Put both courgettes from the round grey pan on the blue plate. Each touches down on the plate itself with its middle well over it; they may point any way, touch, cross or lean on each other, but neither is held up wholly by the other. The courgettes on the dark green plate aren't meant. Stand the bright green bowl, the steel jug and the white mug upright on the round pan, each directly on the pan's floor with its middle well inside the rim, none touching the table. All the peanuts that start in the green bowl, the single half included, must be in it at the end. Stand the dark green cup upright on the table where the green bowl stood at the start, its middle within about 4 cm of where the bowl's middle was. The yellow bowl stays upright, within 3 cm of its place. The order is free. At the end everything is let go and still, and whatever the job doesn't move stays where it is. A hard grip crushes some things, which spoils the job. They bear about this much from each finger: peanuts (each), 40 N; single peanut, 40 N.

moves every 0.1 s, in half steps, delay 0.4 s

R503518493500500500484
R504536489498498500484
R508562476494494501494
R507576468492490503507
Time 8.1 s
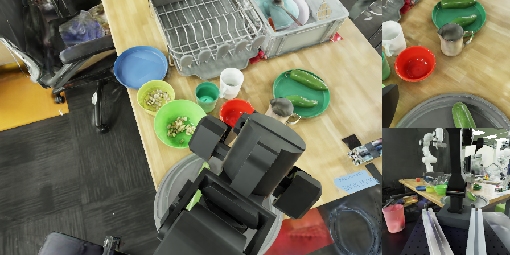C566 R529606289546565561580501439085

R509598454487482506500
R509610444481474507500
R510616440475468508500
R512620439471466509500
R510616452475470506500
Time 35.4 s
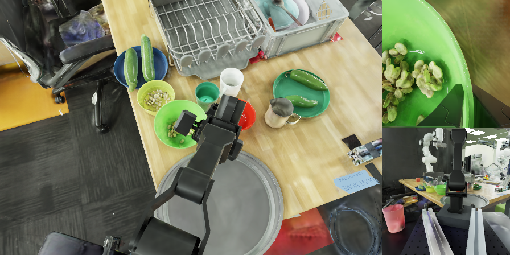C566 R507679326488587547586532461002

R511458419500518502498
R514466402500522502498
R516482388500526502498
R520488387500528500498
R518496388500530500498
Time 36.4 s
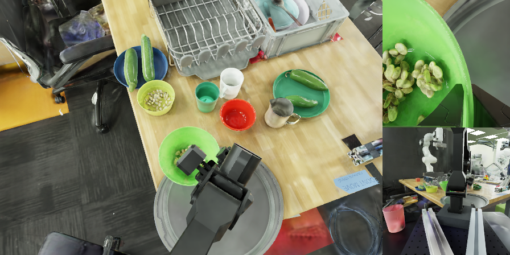C566 R513666291503587549571532438002

R502516489502508500498
R502504498
hold
hold
hold
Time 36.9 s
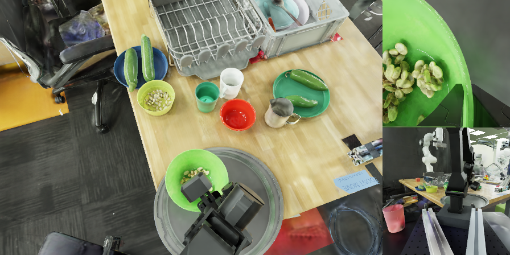C566 R516671275512588547559532426002

R500516502
R500532500
R500536500
R500534500
R500526500
R500520500
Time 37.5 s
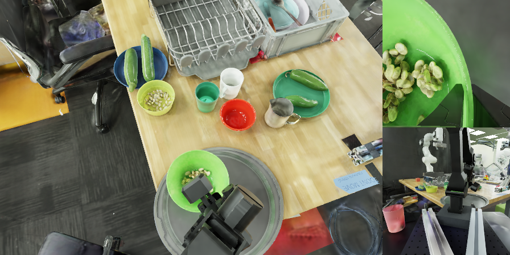C566 R516672275513587548558532425002

R500510500
R500504500
hold
hold
R500496498498500500540
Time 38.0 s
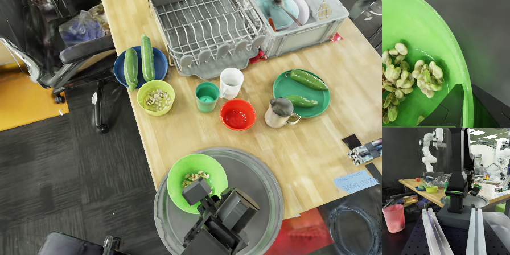C566 R516679275513587548558532425002

R499490496498498500540
R499484496500498498540
R499484496500498498540
R500484498500498500536
R500482498500500500522
R495452505501496494500
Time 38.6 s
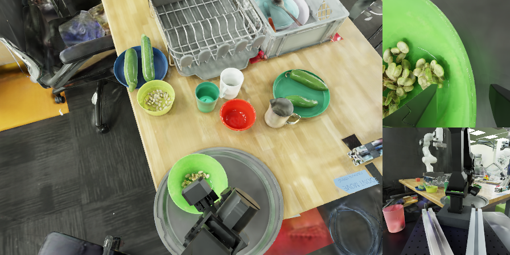C566 R516678275512587547558532426041

R492424511500490490500
R488414551500484486500
R485424583499482484500
R485448616501480484500
R486474626499482484500
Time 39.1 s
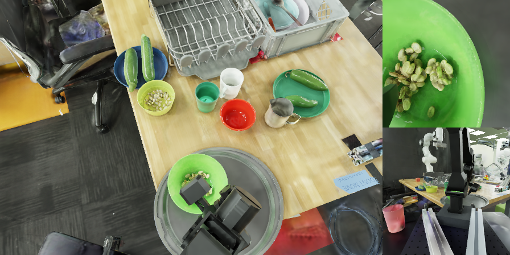C566 R515670276513587548562531427086

R485488632499484484500
R485490632499484484500
R487492632499484484500
R487494632499482484500
R490496621497484482500
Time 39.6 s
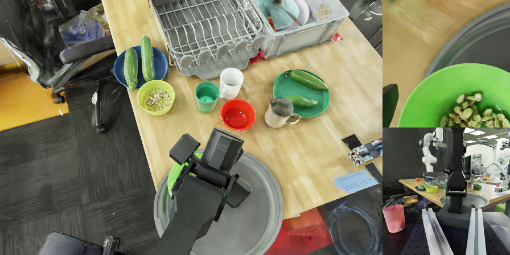C566 R511657300516585550577521439086

R492500613497486484500
R495508594497486484500
R497512580498486486500
R501516555498490488500
R506520536498492490500
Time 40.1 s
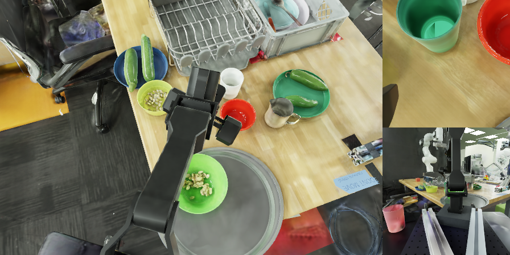C566 R508657333520583551587509451086

R505514515499496496500
R501504506
hold
hold
hold
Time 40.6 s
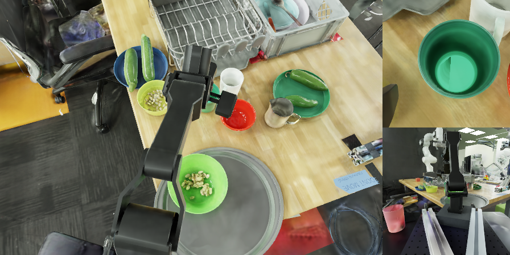C566 R508661348523582552592499460086

R504514512
R506530523500504500500
R507544531500506500500
R512550535500506500500
R511546533
R510540527
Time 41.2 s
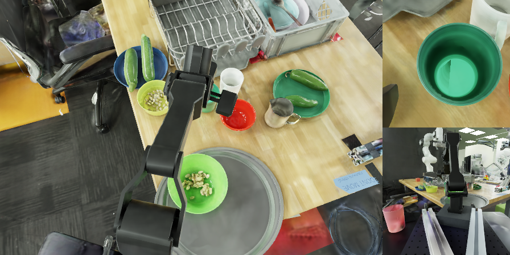C566 R508663350523582552592499460086

R509528519
R509520515
R503512508
R500504502
hold
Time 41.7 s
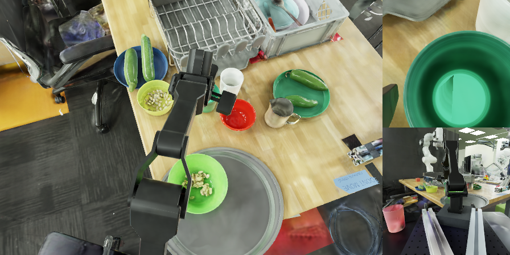C566 R510674357525582551590499457086

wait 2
R500500500500500500494
R500500500500500500494
R500500500500500500489
R500500500500500500489
R500500500500500500489
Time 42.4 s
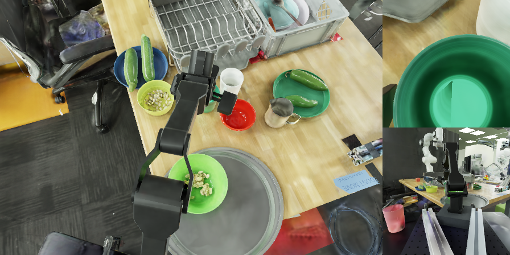C566 R511676358525582551590499457083

R500502500500500500489
R500500500500500500494
R500500500500500500489
R500500502500500500494
R500500500500500500494
